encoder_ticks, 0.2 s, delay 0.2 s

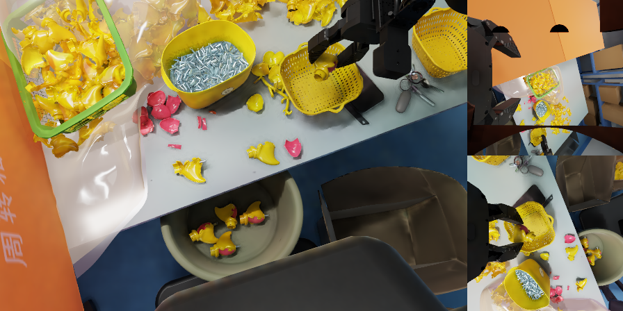R joints -70 -67 71 -85 18 -51 70, 479 -310 128, 18 17 -97, 33 92 23, 55. L joints -26 138 13 -96 140 79 -3, 369 343 531, 54 -12 -83, -27 -96 -3, 108. Camera 139 7 753, 29 -9 -95, -30 -95 0
1250,1284,2851,1084,2250,1471,2849,55,1751,3615,2194,951,3639,2952,2018,108

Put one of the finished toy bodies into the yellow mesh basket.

1296,1328,2865,1117,2340,1496,2765,14,1751,3615,2194,951,3639,2952,2018,108
